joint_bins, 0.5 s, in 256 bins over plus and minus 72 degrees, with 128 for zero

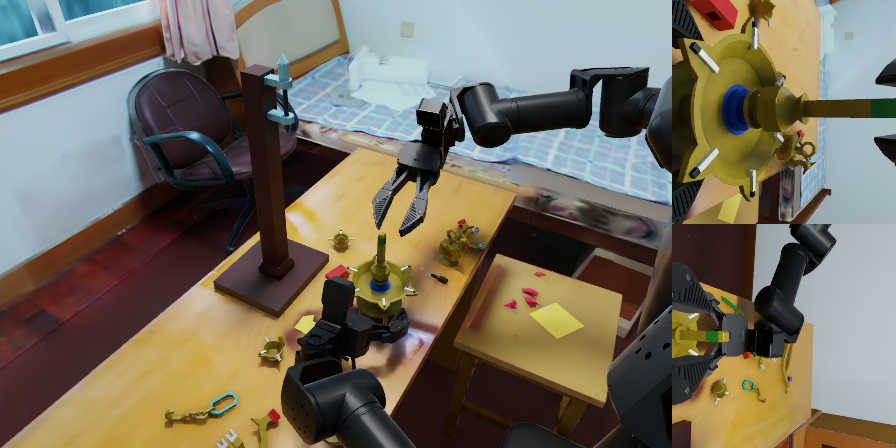R joints -63 -60 71 -97 -56 6 60, 457 -64 205, -8 91 -41, 100 9 0, 41. L joints -24 24 -30 -80 12 7 -63, 452 -26 38, 8 -94 -35, -100 -9 2, 105. Camera 149 592 760, 43 -66 -61, -84 -55 0

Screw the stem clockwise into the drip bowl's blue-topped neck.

128 128 128 128 128 128 128 96 127 125 126 131 126 127 129 238
